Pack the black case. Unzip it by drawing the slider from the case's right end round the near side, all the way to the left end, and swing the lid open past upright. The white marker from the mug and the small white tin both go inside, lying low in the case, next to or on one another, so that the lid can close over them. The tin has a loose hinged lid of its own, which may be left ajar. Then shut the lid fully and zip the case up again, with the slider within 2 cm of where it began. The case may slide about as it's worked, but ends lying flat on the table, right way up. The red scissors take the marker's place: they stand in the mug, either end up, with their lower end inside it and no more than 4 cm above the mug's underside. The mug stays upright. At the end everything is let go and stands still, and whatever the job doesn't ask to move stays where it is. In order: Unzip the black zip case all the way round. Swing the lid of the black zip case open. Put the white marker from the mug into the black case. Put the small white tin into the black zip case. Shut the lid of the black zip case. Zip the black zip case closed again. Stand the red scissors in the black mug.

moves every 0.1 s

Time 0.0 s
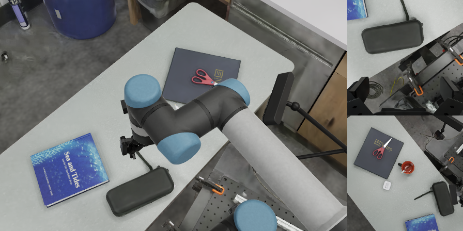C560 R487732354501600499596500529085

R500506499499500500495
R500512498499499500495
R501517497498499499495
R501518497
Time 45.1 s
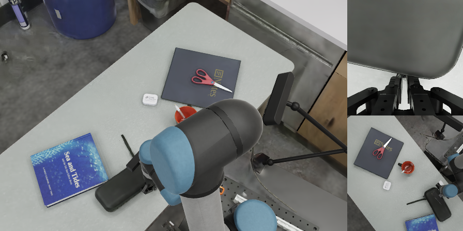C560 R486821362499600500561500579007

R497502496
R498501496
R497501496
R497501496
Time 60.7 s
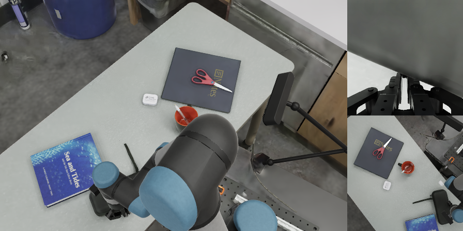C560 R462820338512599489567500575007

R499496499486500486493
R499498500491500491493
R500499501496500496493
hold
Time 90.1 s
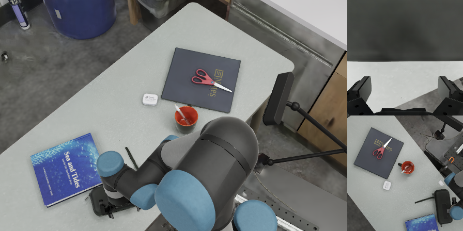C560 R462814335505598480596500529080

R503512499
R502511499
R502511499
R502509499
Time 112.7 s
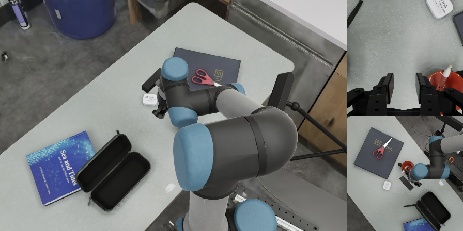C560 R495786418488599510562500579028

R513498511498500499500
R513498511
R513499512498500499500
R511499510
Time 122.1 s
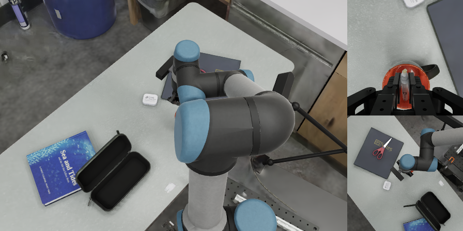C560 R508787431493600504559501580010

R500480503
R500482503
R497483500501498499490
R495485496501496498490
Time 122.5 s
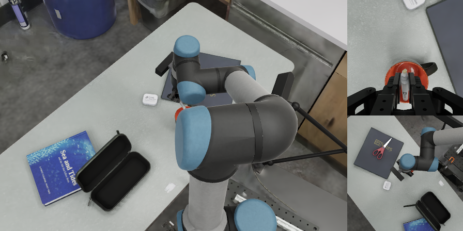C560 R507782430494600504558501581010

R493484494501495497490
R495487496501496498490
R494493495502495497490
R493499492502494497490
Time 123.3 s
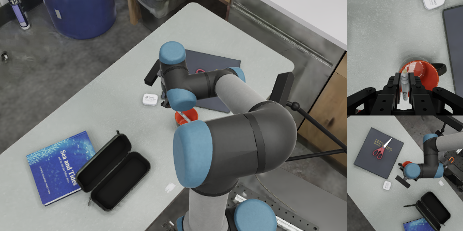C560 R502781423501600505545495589010

R493502492501494497490
R493502491501494496490
R491503489501493496490
R491503489501493496490
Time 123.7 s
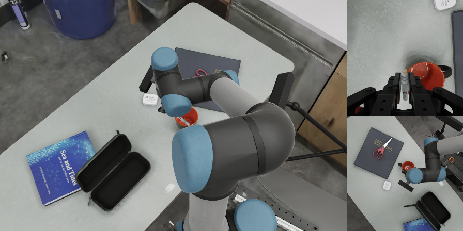C560 R499782419505600506538493592010

R491503489501493496490
R493502492501494497490
R493502492501494497490
R492503491501494497490
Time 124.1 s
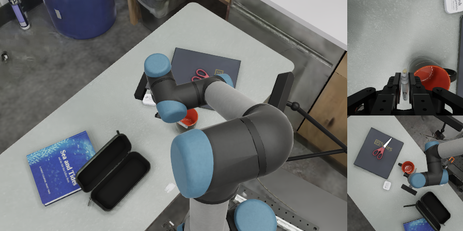C560 R496784416508599507531491595010

R491504489501493496490
R491504489501493496490
R491505489501492496490
R493504492501494497490
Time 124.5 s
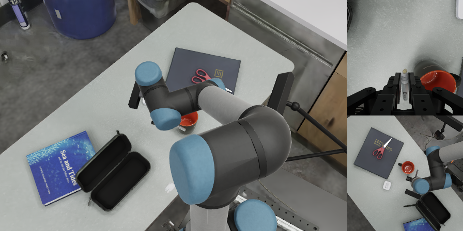C560 R493785411512599509521489597010

R493504492501494497490
R493504491500494496490
R491505488500492496490
R491506488500493496490
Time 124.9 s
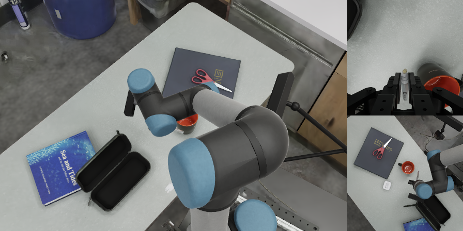C560 R491787407516598510513488598010

R490505488501493496490
R493504492501495497490
R493504492501494497490
R493504492501494497490
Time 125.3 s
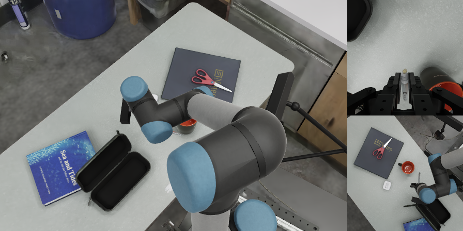C560 R488788404519597512505487599010

R491505489501492495490
R491505489501493495490
R490506488500492496490
R493504491500495497490
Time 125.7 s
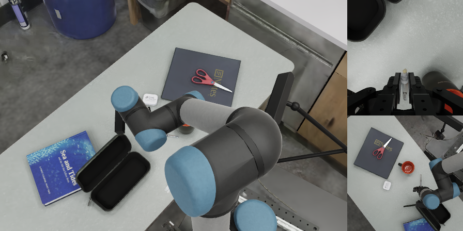C560 R485790399523596514495486599010

R493504491500494497490
R493504491501494496490
R490505489501492496490
R490505489501493496490
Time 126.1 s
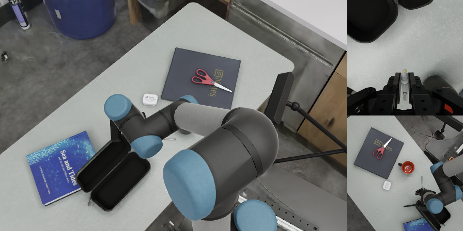C560 R482791395526595517487486598010

R490505489501493496490
R493504492500495497490
R493504492500494497490
R493505491500494497490
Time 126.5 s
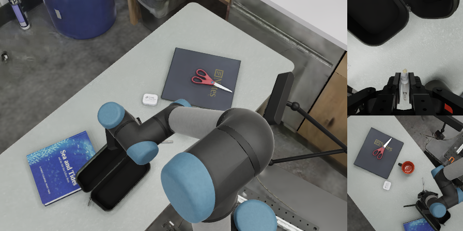C560 R479793392528594519479487597010

R490505489501492496490
R490505489501493496490
R490505488501492496490
R492504492501494497490
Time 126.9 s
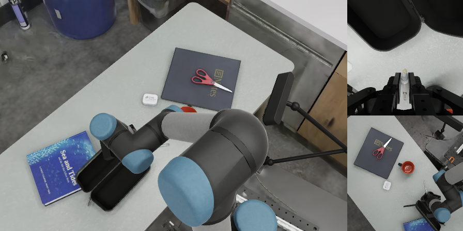C560 R476795387531593523470487594010

R492503492501494497490
R492504492501494497490
R490504489501493496490
R490505489501493496490
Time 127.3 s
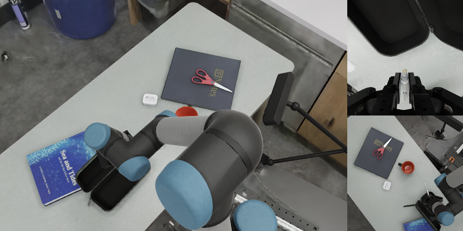C560 R473796383533591526462488592010

R489505489500493496490
R492504493500494497490
R492503493500494497490
R491503492501494497490
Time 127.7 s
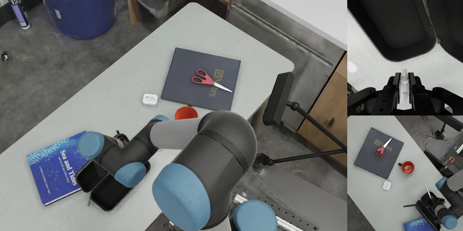C560 R471798380534590528454490588010

R489504489501493496490
R489504489501492496490
R489504489501492496490
R491503493501494497490
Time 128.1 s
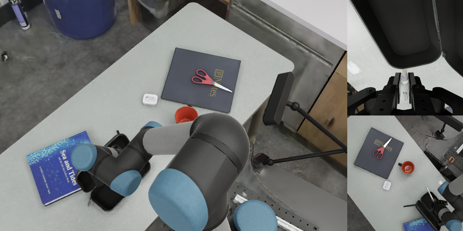C560 R468799375536588532446492584010

R491503493501495497490
R491504492501494497490
R489505489501493496490
R489504489501492496490
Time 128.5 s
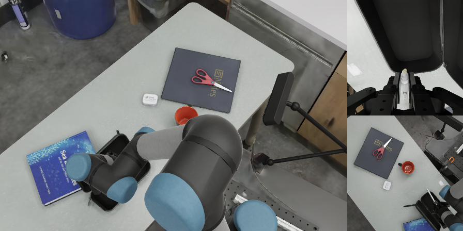C560 R465801371537586536439493579010

R489504489501492496490
R491503492500494497490
R491504493500495497490
R490504492501494497490
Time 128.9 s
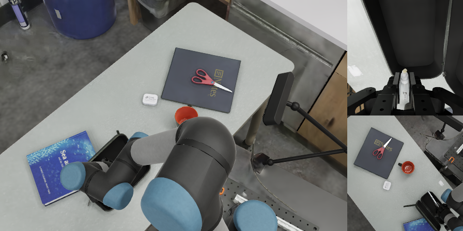C560 R463802368538584538434496575010

R489505489501492496490
R489505489501492496490
R489505490501492496490
R492504494501495498490
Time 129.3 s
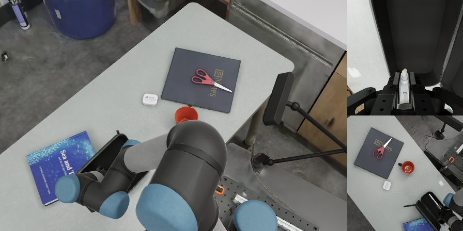C560 R459805363538582543426499567010

R494507497500497499490
R495510499500499499490
R495513498
R495511498501498499490
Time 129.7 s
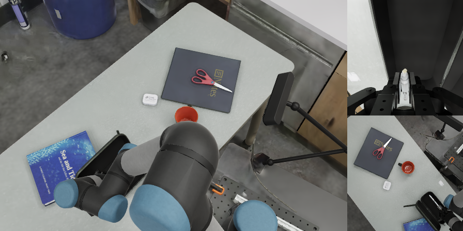C560 R458808362539581544425500566010

R495510498
R495510498
R497507499
R497506500
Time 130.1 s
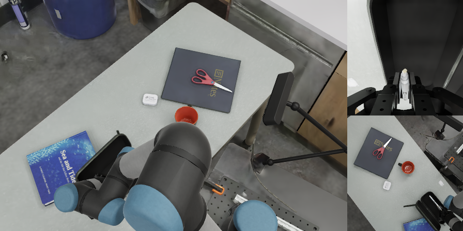C560 R457811361538581544424500565010

R498506501
R498508501
R498507501
R498506501
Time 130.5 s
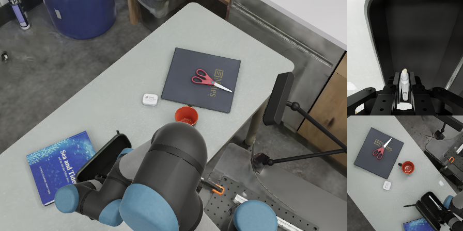C560 R457814361538581544424500565010

R498505501
R498505501
R498505501
R498504501
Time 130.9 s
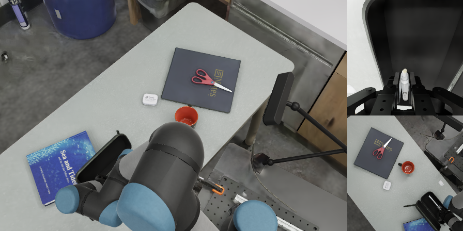C560 R457815361538581544424500565010

R499504501
R499503501
R499503501
R498503501
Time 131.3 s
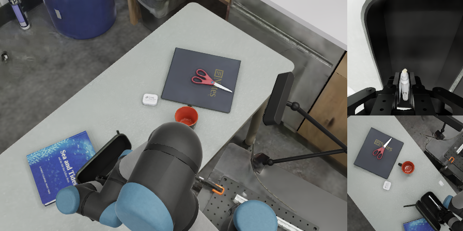C560 R457816361538581544424500565010

R498503501
R498503501
R499503501
R499503501
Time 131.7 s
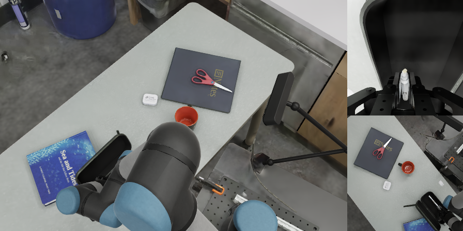C560 R457817361538581544424500565010

R499503501
R498503501
R498504501
R498503501
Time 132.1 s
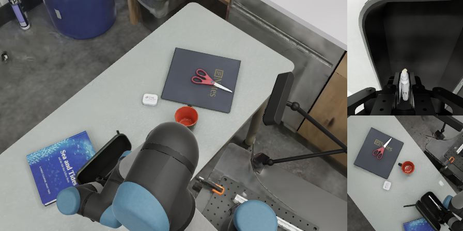C560 R457818361538581544424500565010

R498502501
R498501501
R498501501500499500514
R499500501500499500514
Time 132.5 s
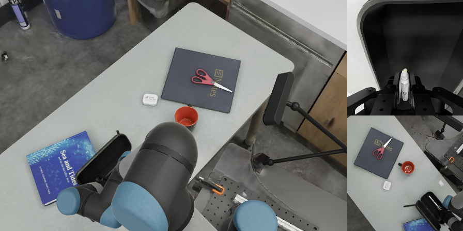C560 R457819361538581545424500565014

R499500501500500500514
R500500500500500500506
hold
hold
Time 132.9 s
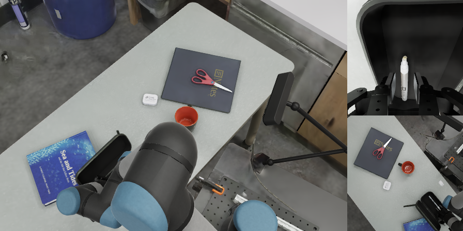C560 R457819361538581545424500564024

hold
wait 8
R500493500
R500487500
R500483500
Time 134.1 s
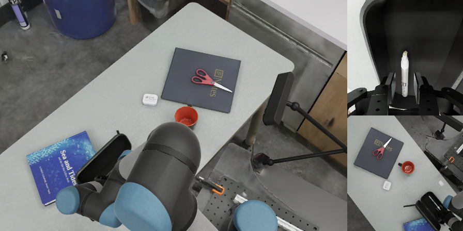C560 R457816361538581545423501564024

R500483500
R499483501
R499486501
R499487503500501501538
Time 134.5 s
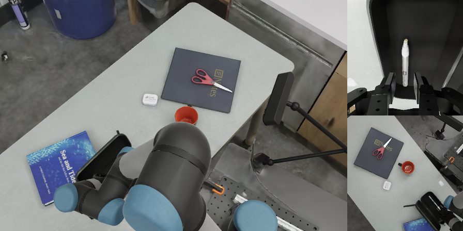C560 R457811361538581545423501564024

R500486505500502501538
R500483506500502502536
R500483506500502502524
R500483506500501502512
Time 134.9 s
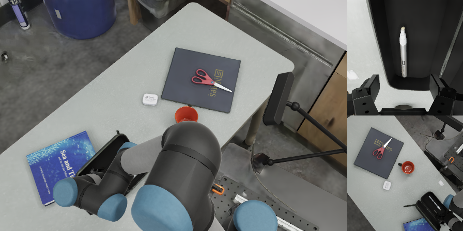C560 R458805363538582544425500566062

R500484507500502501500
R500484507
R500487505
R501488507499502502500
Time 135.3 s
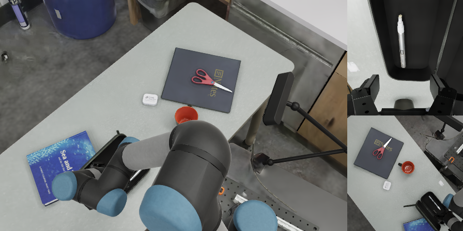C560 R458801365538582543426499567062

R501489510499503503500
R501488513499504503500
R501488513500504503500
R501487513499504503500
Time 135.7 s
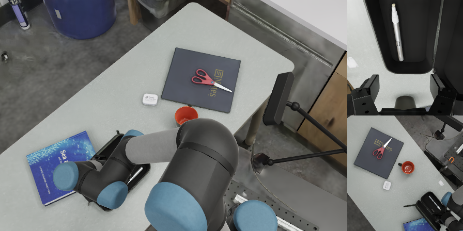C560 R459797369538583540429498570062

R501487513499504503500
R501487513499503502500
R501489511500503502500
R501490511500503502500
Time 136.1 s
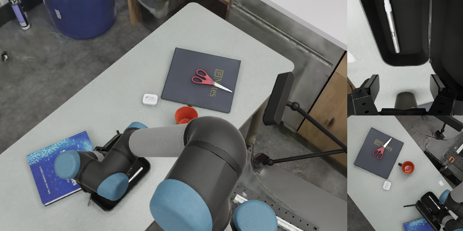C560 R460793373537585538432497573062

R501490512499504503500
R501489514499504503500
R502488514499504503500
R502488514500503503500
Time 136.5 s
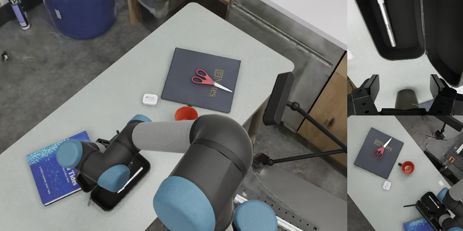C560 R461790377536586535435496576062

R502488514499503503500
R501489514499504503500
R501490512499504502500
R501492513500504503500
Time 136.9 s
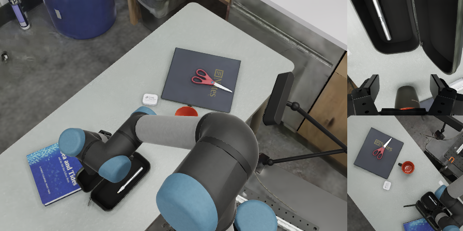C560 R462786382536588533439495579062

R502493514500504503500
R502493516499504504500
R502493516499504503500
R502493517499504503500
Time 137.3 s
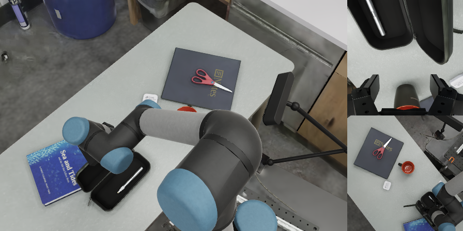C560 R463784387534589530443494582062

R502493517499505503500
R502493516499505504500
R501494512500504503500
R501496513500504503500
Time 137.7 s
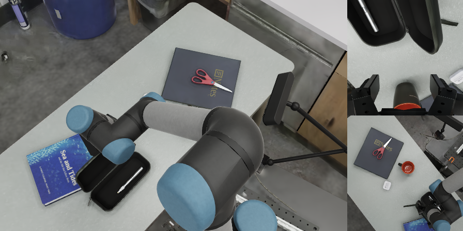C560 R464783392533591527448493585062

R502497515499504503500
R503498518499505503500
R503498517499505503500
R502499517499505503500
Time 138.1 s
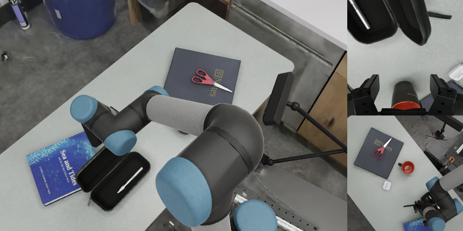C560 R466782397531592524453493588062

R503499517499505504500
R503500517499505503500
R502499514499504503500
R501500514499504503500
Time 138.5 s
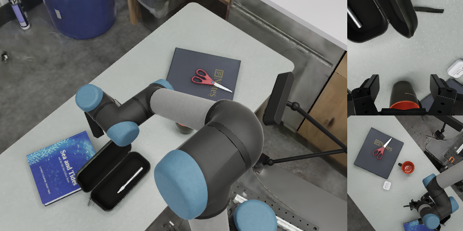C560 R467781403529593521458492591062

R502500515499504503500
R503500518499505503500
R503500518499505503500
R503501517499505503500
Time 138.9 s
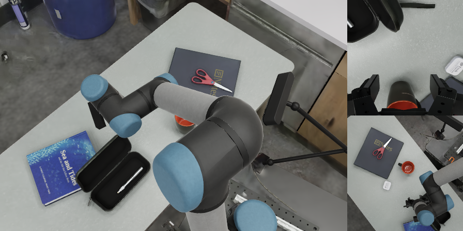C560 R468781408527595519464492593062

R503501517499505503500
R503501517499505503500
R502501515499504503500
R502501515499504503500
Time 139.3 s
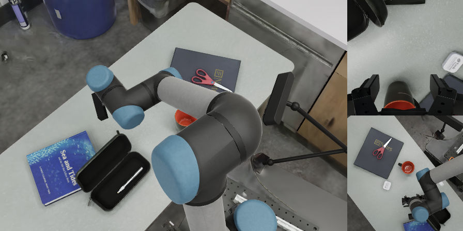C560 R469781413524596516469492595062

R502502516499504503500
R503502518498505503500
R503502517498505503500
R503501517499505503500
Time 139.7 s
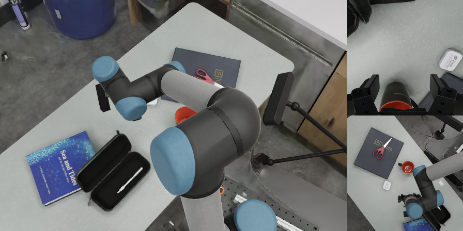C560 R470781418522597513474493596062

R503502517499505503500
R503502517499505503500
R502502515499504503500
R502503514499504503500
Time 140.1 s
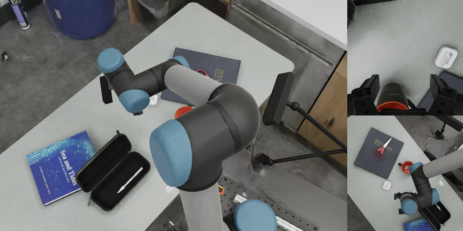C560 R472782424519598511480493598062

R502505515499504503500
R503507517499505503500
R503507517499505503500
R503507517499505503500
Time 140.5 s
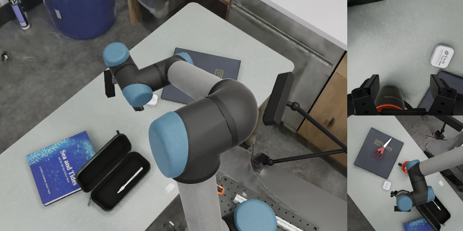C560 R473784430516598509486494599062

R503506517499505503500
R503506517499505503500
R502505513499504502500
R501507511499503502500
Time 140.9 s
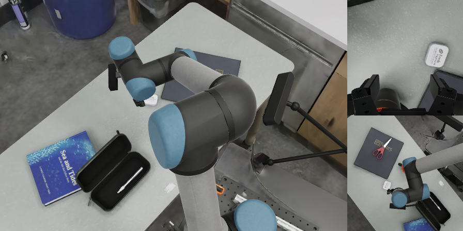C560 R474786434513599507491495599062

R501509511499503502500
R502511514499504503500
R503511515499504502500
R503511515499504502500
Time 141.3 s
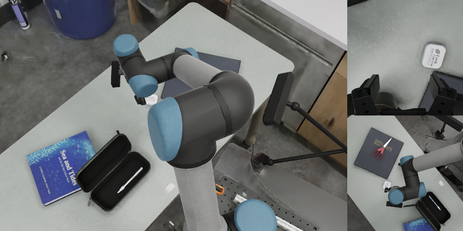C560 R475789439511599505496496600062

R502511514500503502500
R502512514500503503500
R502510512500503502500
R502511512499503502500
